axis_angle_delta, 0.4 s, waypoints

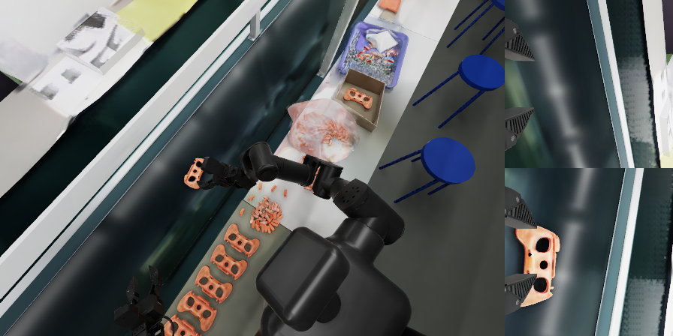R 522 -72 85, 67 30 -68, 41 -91 0, 59. L 412 330 104, 79 -20 -58, -25 -97 0, 59. Camera 164 23 1018, 22 -26 -94, -75 -66 0

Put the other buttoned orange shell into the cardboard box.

right position: 1.5 -1.7 0.1; rotation: -0.09 0.01 -1.00 3.2; gripper: 6.0
left position: 0.0 0.0 0.0; rotation: -0.54 -0.45 -0.71 0.1; gripper: 6.0
